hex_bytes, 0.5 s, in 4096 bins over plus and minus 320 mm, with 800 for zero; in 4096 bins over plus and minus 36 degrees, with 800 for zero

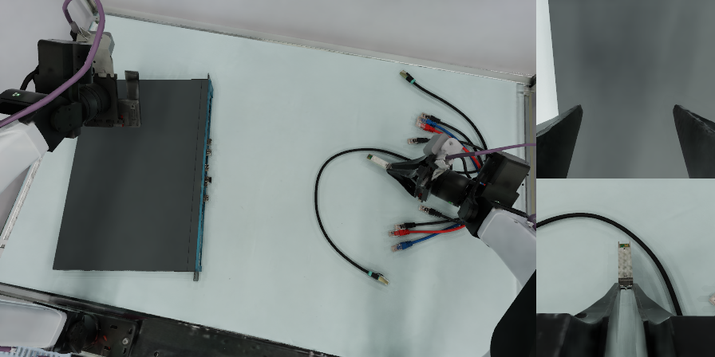R 263 695 240, -74 32 59, 62 -3 78, 13. L -318 615 339, -9 78 62, 99 12 0, 88. Camera 752, -1 95 30, 100 1 0

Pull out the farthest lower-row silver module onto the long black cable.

7FD7FC80480F7F67ECFFF800800800800800800000
